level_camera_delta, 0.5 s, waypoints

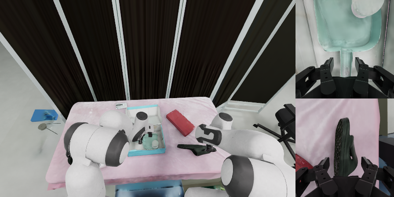R 402 947 418, -2 100 -3, -8 -3 -100, 68. L -56 1031 502, -7 100 4, 2 4 -100, 47. Camera 1090, 0 75 67, 100 0 0

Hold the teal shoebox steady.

R437464568479552535500 L499438493500501500499
